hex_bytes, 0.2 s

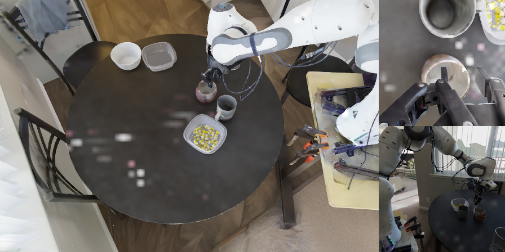R 100 879 667, -1 99 -16, -73 -12 -67, 40. Camera 1053, -1 89 46, 100 1 0

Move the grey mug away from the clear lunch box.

91D75D80D82E7A27DA7B4
